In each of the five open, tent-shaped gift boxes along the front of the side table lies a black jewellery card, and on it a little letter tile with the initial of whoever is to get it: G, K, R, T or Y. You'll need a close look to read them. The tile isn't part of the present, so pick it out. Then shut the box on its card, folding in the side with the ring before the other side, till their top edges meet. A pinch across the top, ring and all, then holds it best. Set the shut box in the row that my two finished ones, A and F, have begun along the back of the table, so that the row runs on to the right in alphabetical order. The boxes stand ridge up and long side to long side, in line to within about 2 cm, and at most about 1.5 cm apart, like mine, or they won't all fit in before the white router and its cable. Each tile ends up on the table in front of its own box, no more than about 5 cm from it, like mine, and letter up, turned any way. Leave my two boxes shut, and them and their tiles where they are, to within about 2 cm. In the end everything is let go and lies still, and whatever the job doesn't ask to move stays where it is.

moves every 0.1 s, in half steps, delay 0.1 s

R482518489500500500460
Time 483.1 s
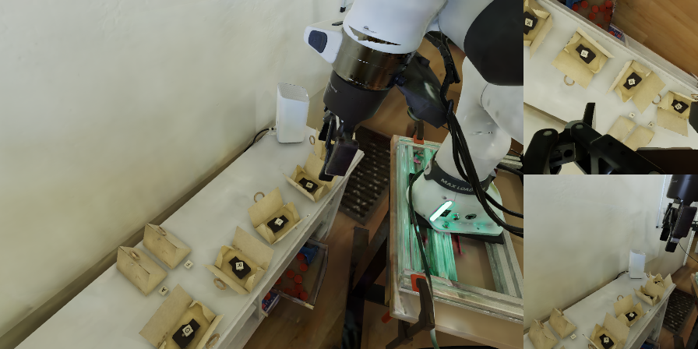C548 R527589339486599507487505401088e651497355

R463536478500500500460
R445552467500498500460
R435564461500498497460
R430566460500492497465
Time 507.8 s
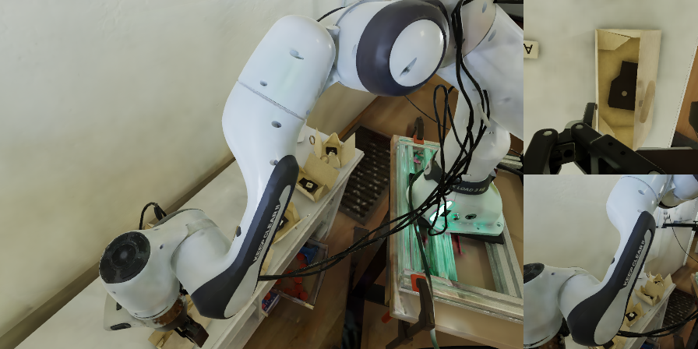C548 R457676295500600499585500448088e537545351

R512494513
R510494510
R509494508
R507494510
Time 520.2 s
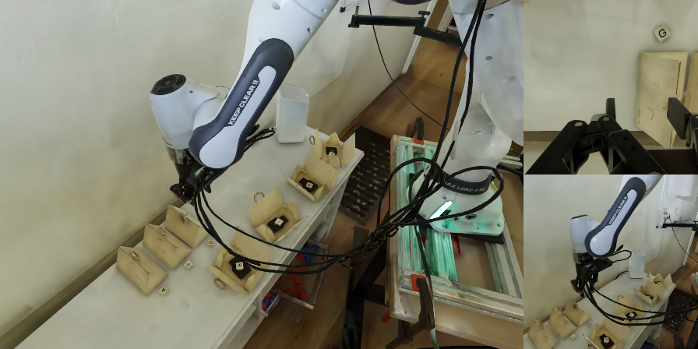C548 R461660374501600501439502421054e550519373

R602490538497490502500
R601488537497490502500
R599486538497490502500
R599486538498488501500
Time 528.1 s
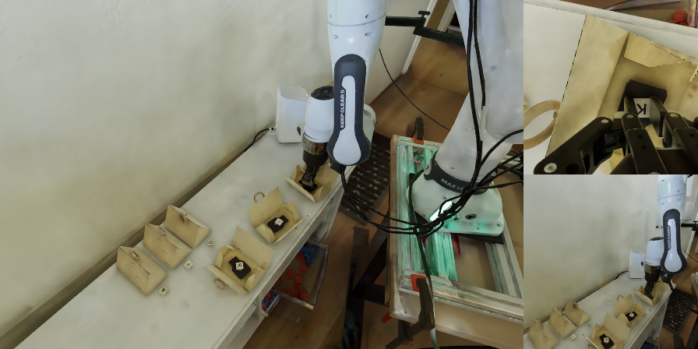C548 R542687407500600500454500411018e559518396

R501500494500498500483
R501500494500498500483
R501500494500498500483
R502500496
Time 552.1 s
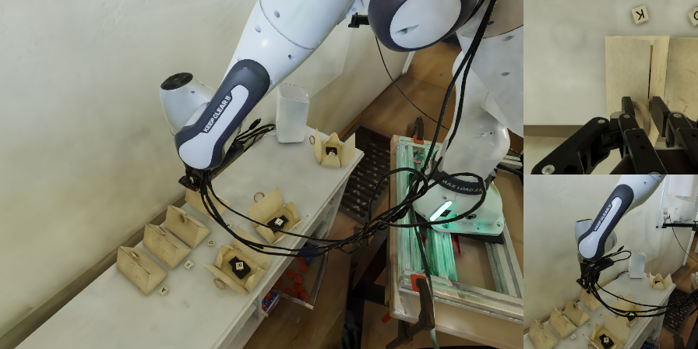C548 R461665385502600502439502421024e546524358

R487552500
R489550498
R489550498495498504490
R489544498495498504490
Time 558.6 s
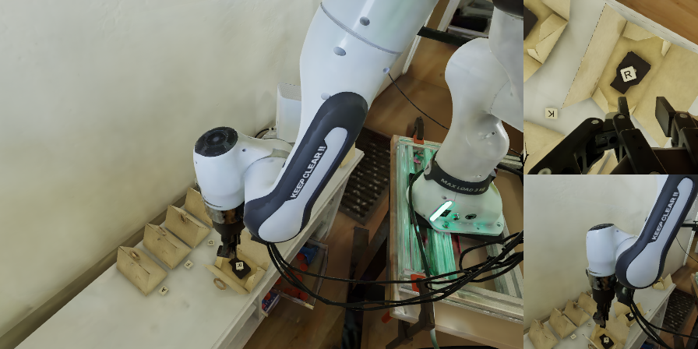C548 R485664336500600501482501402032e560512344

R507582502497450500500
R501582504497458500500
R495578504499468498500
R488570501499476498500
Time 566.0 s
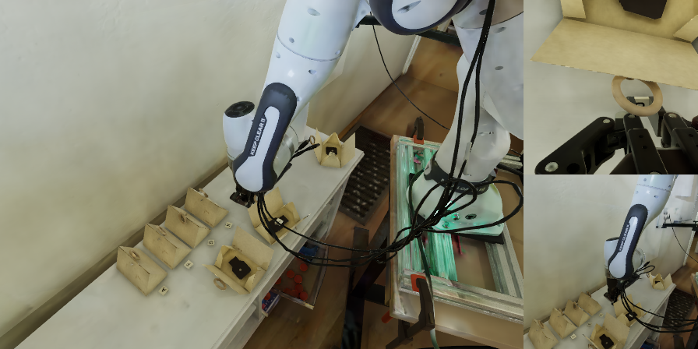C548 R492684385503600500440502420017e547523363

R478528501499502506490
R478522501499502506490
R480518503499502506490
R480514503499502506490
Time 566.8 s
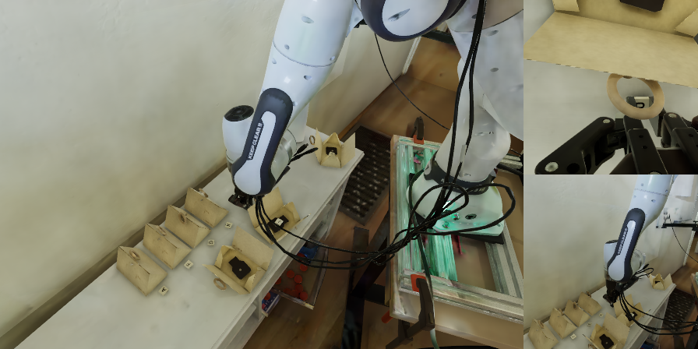C548 R490687385501600500439501421017e545525364

R496506501
hold
hold
hold
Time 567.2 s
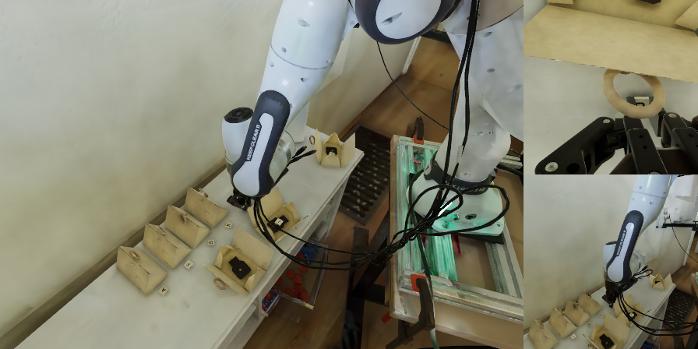C548 R489688385500600499439500421017e544527366

hold
hold
hold
hold
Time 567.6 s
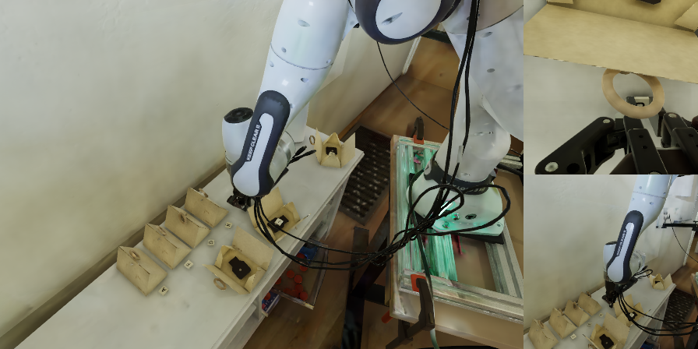C548 R489688385500600499439500421017e544527366

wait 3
R501496502500500500540
R501496502500500500540
R501452502502500499540
R503410500502500499540
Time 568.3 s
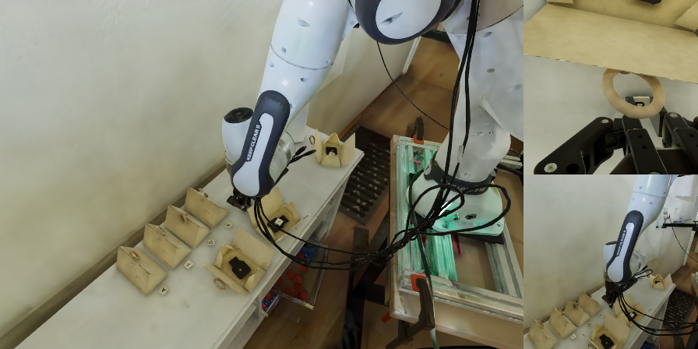C548 R489688385500600500439500420024e545526365

R504374492506502495540
R509354476508504491540
R510372450510504490540
R510400430509504488534
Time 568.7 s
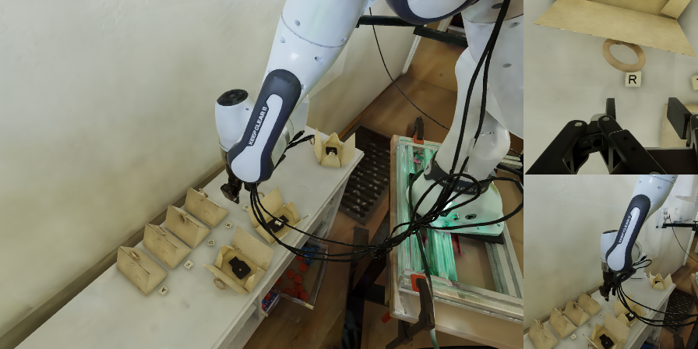C548 R486673386501600503441503419058e551518361

R509440416509504488525
R506470415510506490517
R502490416510506490508
R496498418511506492500
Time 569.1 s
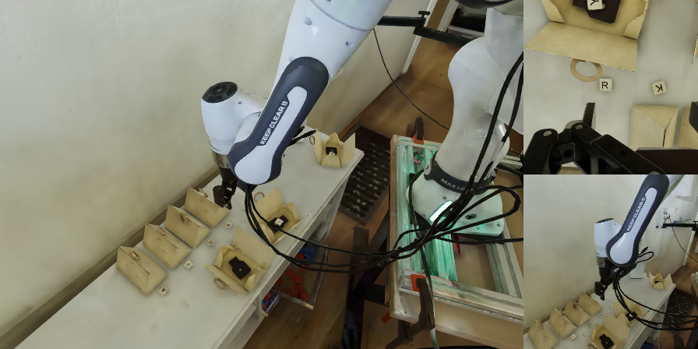C548 R486663373504600506441508419088e558511352

R489500418513504490500
R480500420513504490500
R477504420513504490500
R473508420513506490500
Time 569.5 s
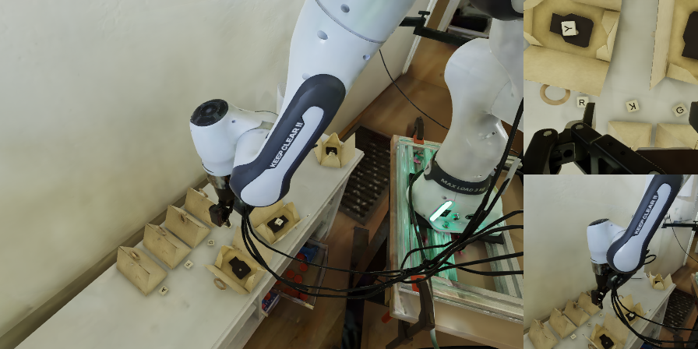C548 R485661360508599510442512420088e560511345

R474510422516506491500
R471510422516504491500
R472510426516504491500
R475510434514504492500
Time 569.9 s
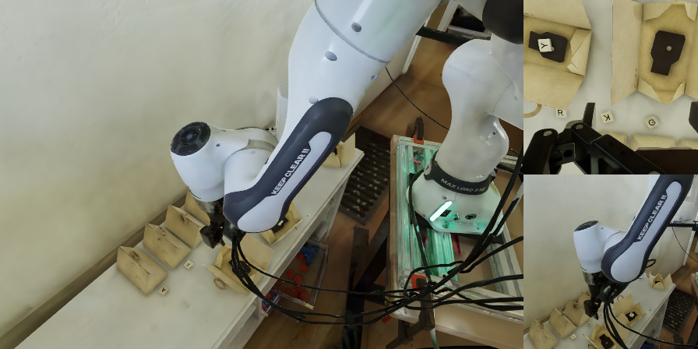C548 R483661347511598513442518420088e560514339

R477510447512504493500
R481510469512504496500
R484508475509504498500
R486508478508504497500e489520486
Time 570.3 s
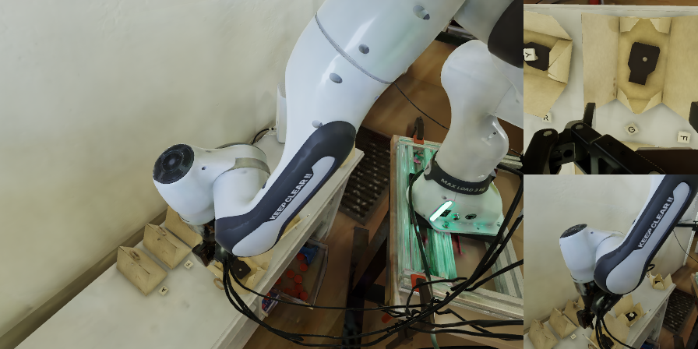C548 R481662338513598516442521421088e559517334

R488506477506504498500
R489506476506504498500
R491508474505504496500
R492508473505504496500
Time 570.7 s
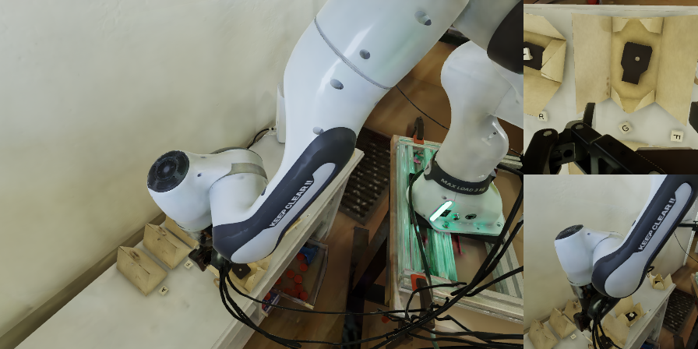C548 R479661336513598518442522421088e559518333

R492510473505504496500
R494510475503504498500
R496510481504504499500
R496508485506504498500
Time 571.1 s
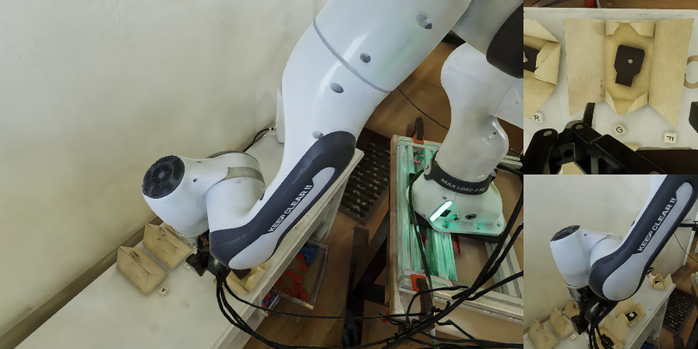C548 R479661333514598517442522421088e558519333

R497508490505504496500
R497508490505504496500
R498508491
R497508492
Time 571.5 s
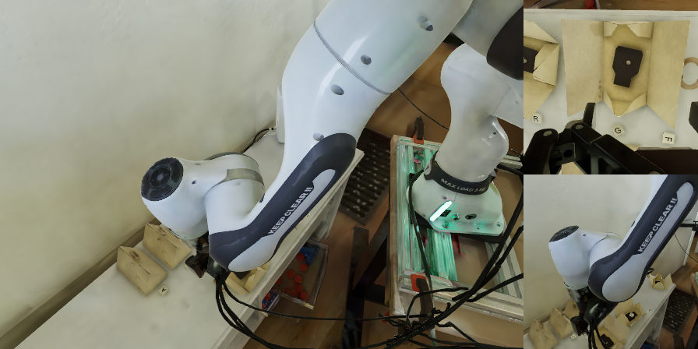C548 R479661332514597518442523422088e558519332

R497508492
R498506494
R499504498
hold
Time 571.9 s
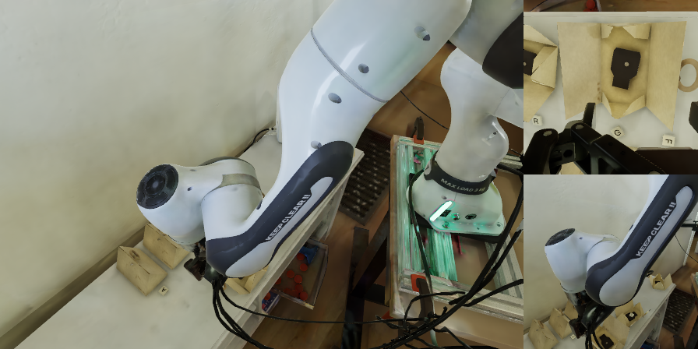C548 R478662331515597519441524423088e557520331

hold
R500496503
R500496503
R501496502
R502498503
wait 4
R498514504
R493530508
R487548510
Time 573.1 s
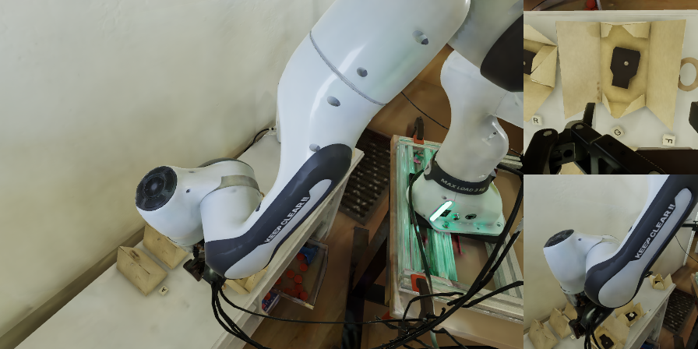C548 R478663331515597520441525423088e557521331

R481560512
R479576508
R481586502
R485570496495498504500
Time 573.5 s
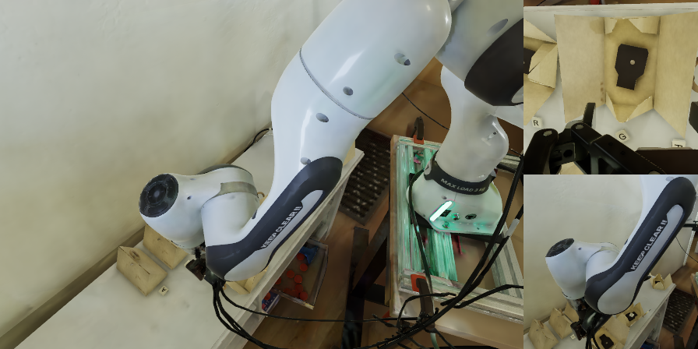C548 R478669334517596522441527424088e555525330

R488552494494498505500
R494528499494500502500
R501516504494500502500
R507506512493500500500
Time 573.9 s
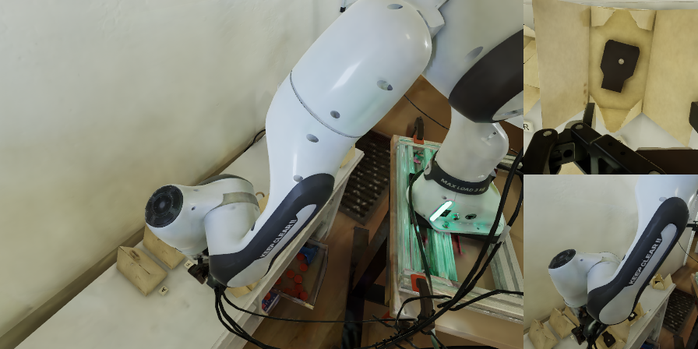C548 R478674335516596522441527424088e553529329

R513498518491500502500
R520494523492500503500
R524490525492500503500
R526490525491498504500
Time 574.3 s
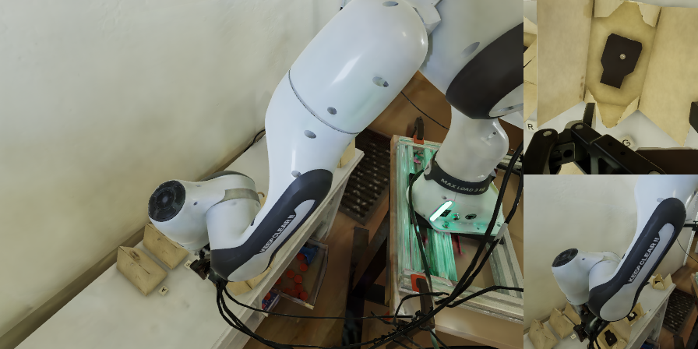C548 R479675338516596522441527424088e552528330

R528492524490498503500
R529498525488498504500
R529502525489500506500
R530508523489500506500
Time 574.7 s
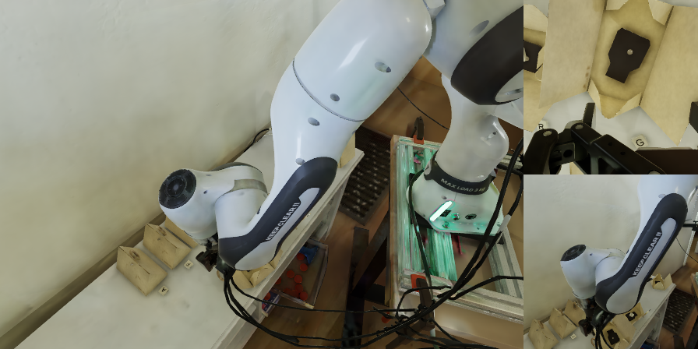C548 R481674342515597521441526423088e553525332

R530512520488500504500
R530514520485500506500
R530514520483500508500
R528512517478500511500
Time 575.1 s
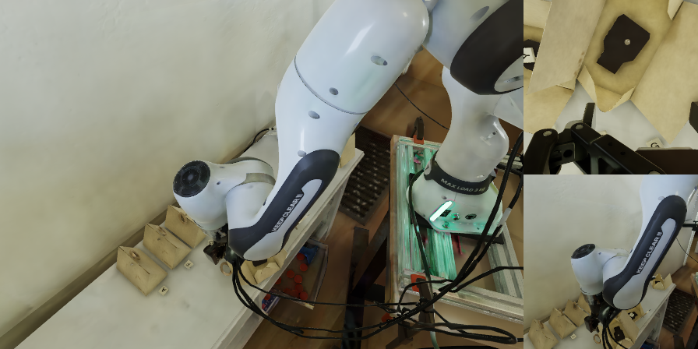C548 R485676347513597519441523423088e553523335

R524510512474500515500
R516504505473500518500
R512500499473500518500
R504498492478500517500
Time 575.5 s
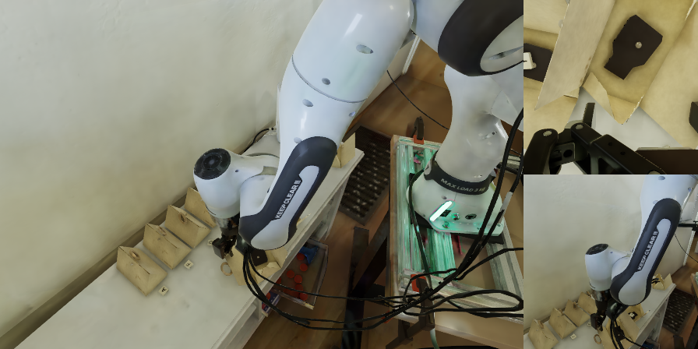C548 R487679350507599510440513421088e552522340

R498498484479500516500
R490496477484500512500
R485494471486500511500
R479484466492500506500
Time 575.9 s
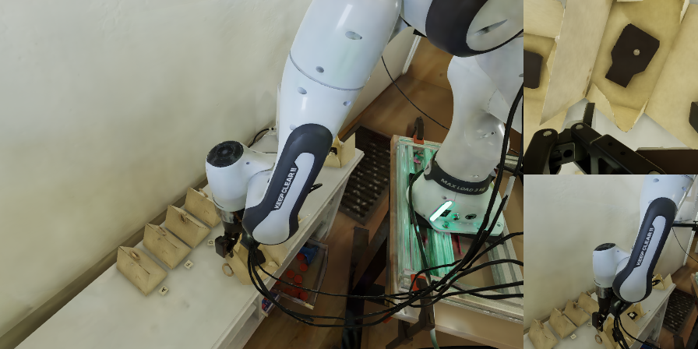C548 R487680348502600502439503421088e551521345

R473476460
R468474461
R470476460
R474482462
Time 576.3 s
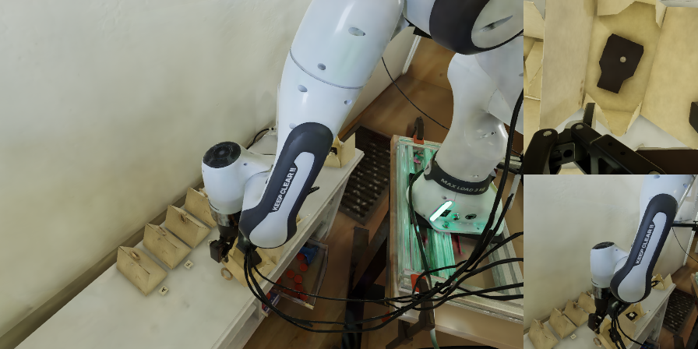C548 R484678343500600500440500420088e551521345

R475488466
R494492472
R509496478
R519498486
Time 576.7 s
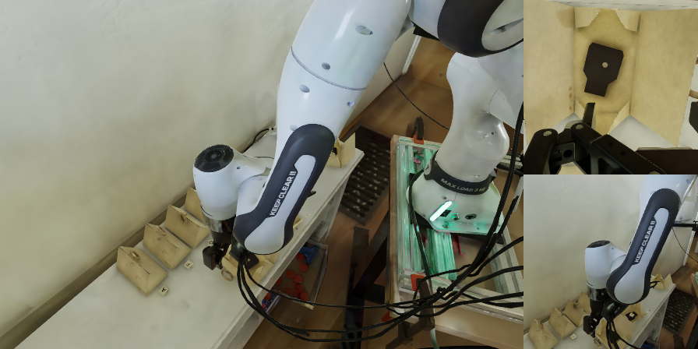C548 R481676338500600499441499420088e552520343

R518498491
R521496494
R522494496
R524492495
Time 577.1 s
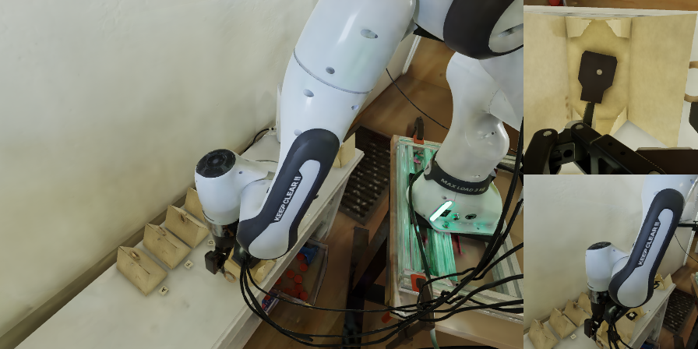C548 R483676336501600500441500419088e553520342

R524492492
R524490492
R520490493
R515492496
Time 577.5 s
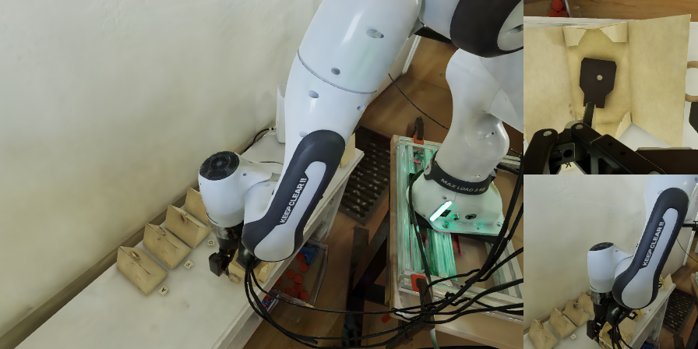C548 R485676335502600500441501419088e553520342

R509492498
R506492501
R504492502
R504492502
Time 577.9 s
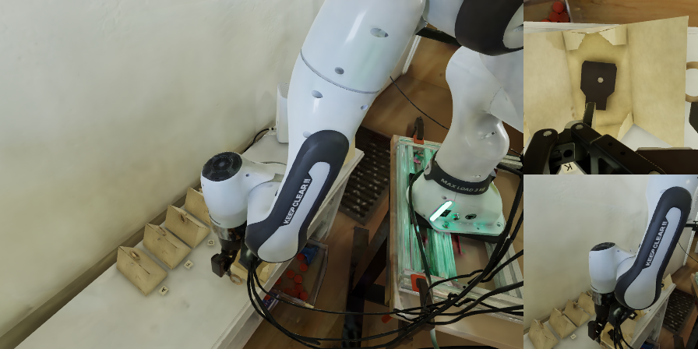C548 R486676334502600500441501419088e554519341

R503494500
R503494500
hold
hold
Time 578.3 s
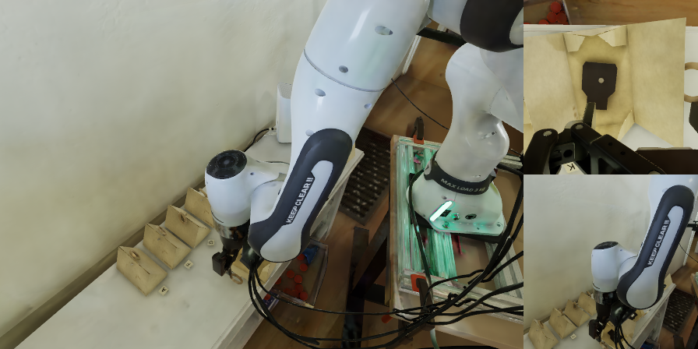C548 R487675334500600499439500421088e555518341

hold
hold
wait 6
R497482500508494494500
R497462502517490490500
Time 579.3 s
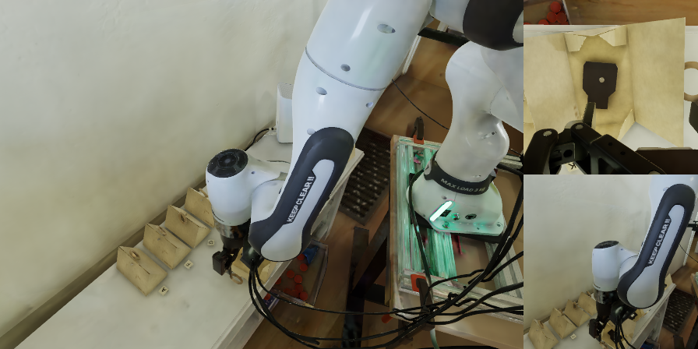C548 R487675335500600500439500421088e555518341

R492446503525486484500
R488436501530484480500
R478438507530486480500
R469446516528488481500
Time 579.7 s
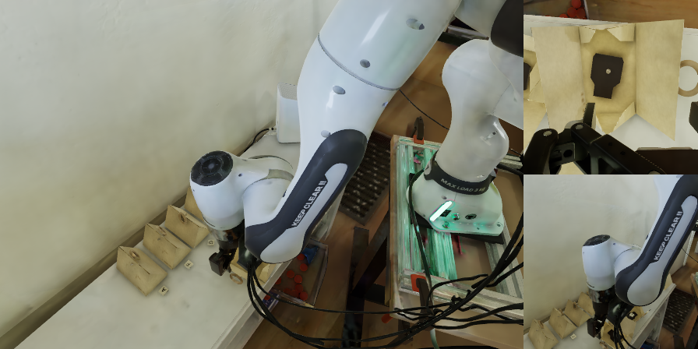C548 R487668335506599510446512417088e559516336

R473466520520494487500
R480484520515498494500
R489498518512500496500
R495504516510502497500
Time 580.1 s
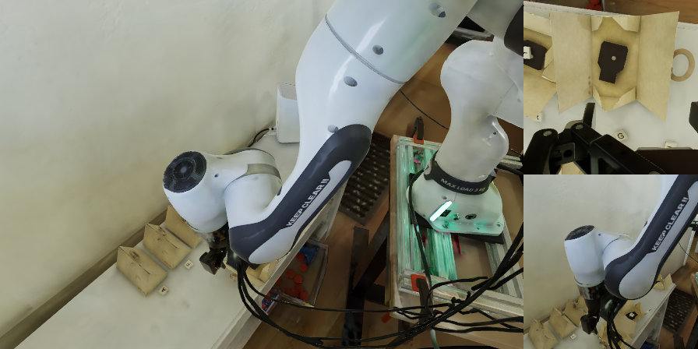C548 R484662335511598517451520415088e561515334

R494506512510502497500
R494506512509502498500
R493506508506500498500
R494504505
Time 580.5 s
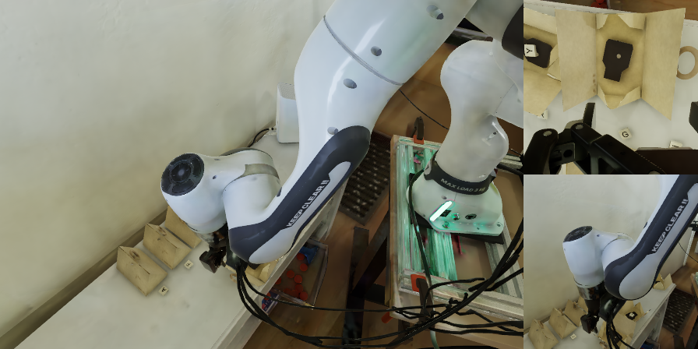C548 R484662336512597519451523416088e560516333

R497502502
hold
hold
hold
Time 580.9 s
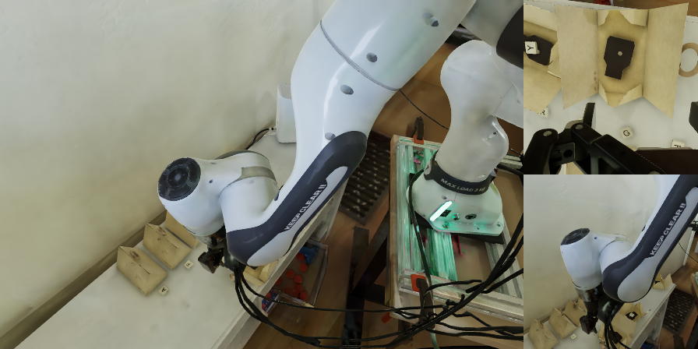C548 R483663337512597521451524416088e560517333

hold
R495516504
R490534507
R487552510
R482564509
R482576503
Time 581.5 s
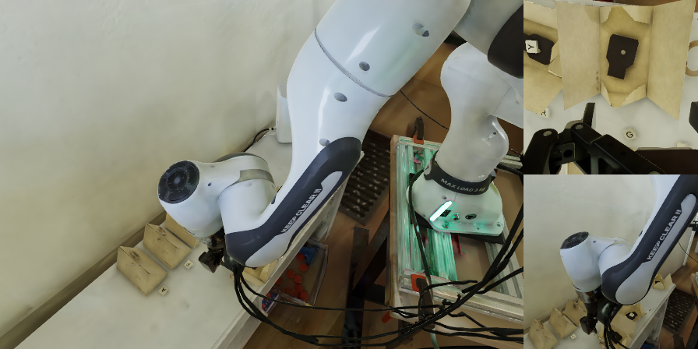C548 R483666339513597522451526417088e558519332

R486582498
R490564497
R495544496494502502500
R500522500494502502500
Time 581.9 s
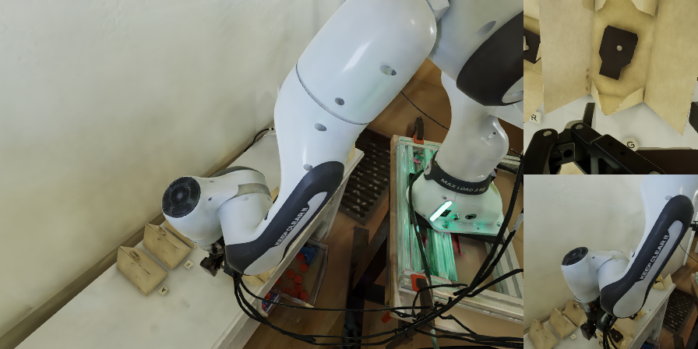C548 R482675341513596524451528417088e554525331

R500504500492502503500
R505492506492502503500
R512484516492502503500
R517480522491500504500
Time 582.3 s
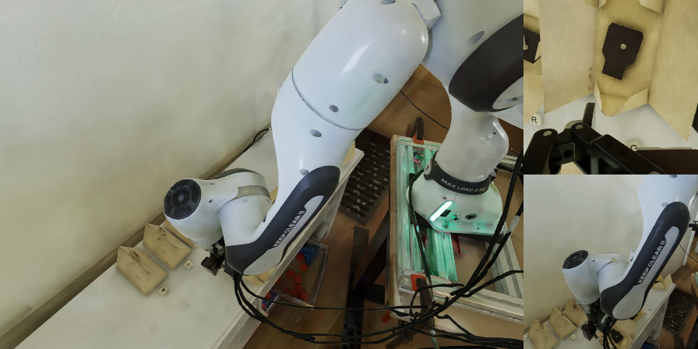C548 R482676342514596524451528418088e553526331

R524478525491500504500
R528478527490498503500
R530482527488498504500
R530488527488498504500
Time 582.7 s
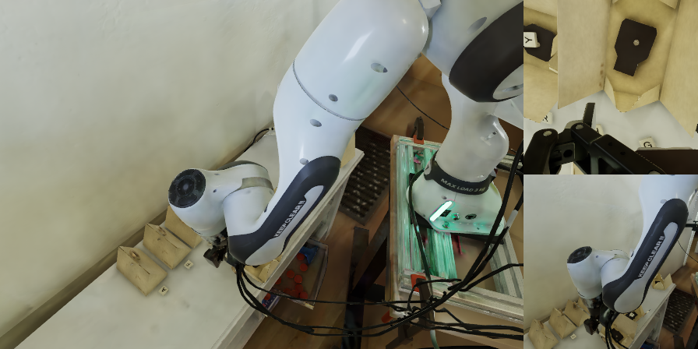C548 R483675347514596524450527418088e553525333

R532492526486498505500
R531498524486498505500
R531502521486498505500
R532504519483500508500
